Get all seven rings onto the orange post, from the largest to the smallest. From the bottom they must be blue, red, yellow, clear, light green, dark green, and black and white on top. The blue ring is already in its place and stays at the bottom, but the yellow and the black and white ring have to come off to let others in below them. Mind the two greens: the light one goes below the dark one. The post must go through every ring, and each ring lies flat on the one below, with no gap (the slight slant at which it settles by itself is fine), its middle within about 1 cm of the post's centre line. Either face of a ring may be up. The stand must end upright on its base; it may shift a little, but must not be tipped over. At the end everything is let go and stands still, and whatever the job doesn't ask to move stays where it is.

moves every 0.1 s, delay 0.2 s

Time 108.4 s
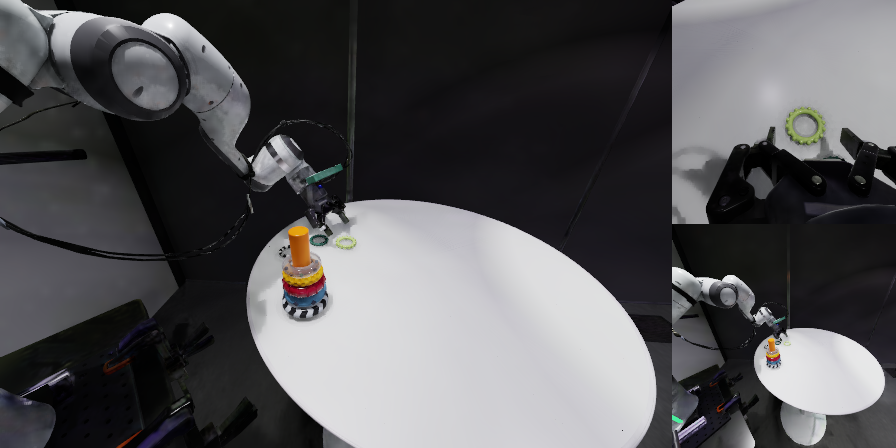C528 R503597415559571461443503418088e424491344

R492499501497501502500
R495500501
hold
hold
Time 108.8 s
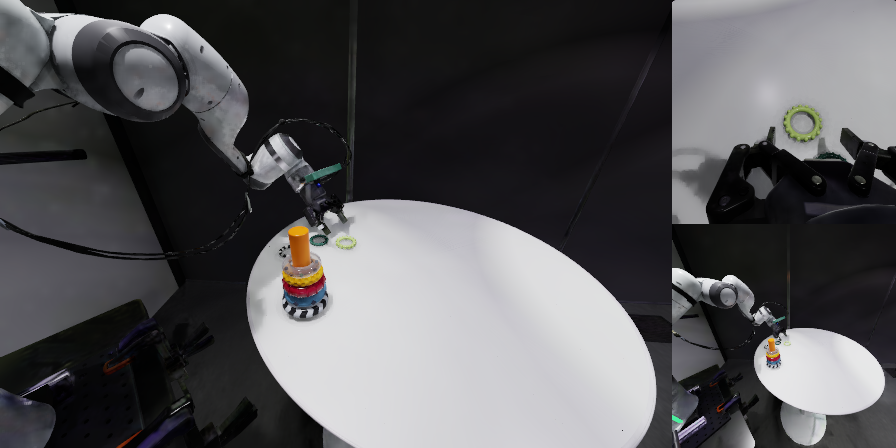C528 R501596415557571459442500419088e423491345

R502501498
R502501498
R500500499
hold
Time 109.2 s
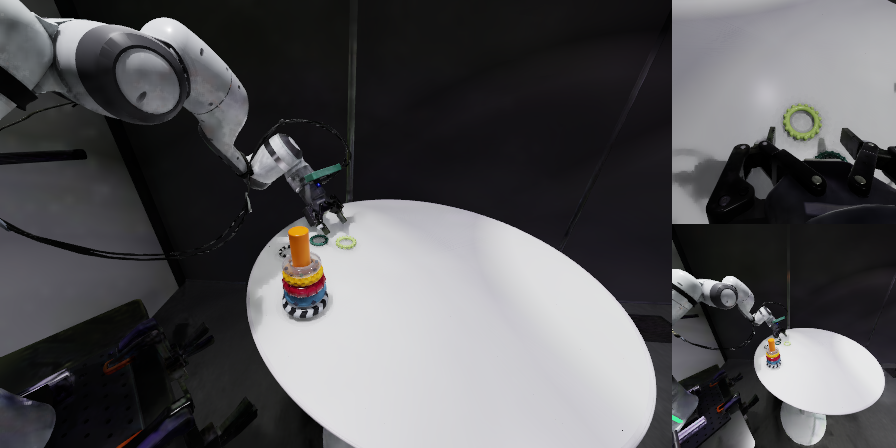C528 R500597415557571458442499419088e422492346

hold
R507507495
R514514490
R519521486
R523526486
R519525491
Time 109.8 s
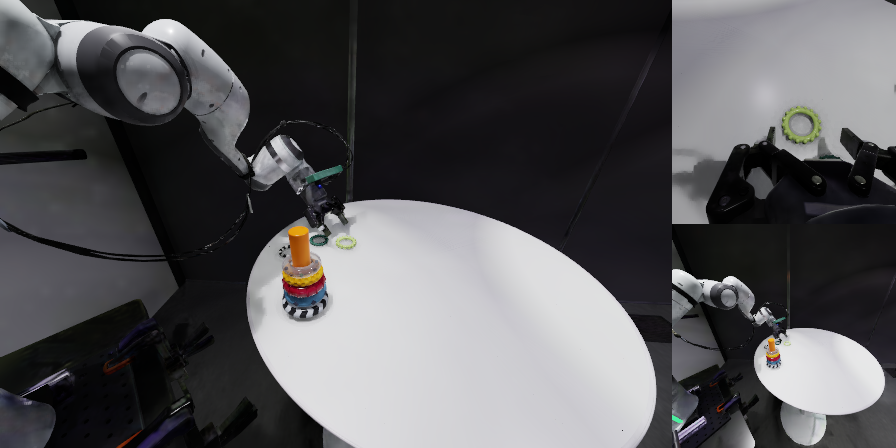C528 R502598413557570457441499419088e423493345

R515521495
R510513501502497499500
R507507505502497498500
R505502506502497498500
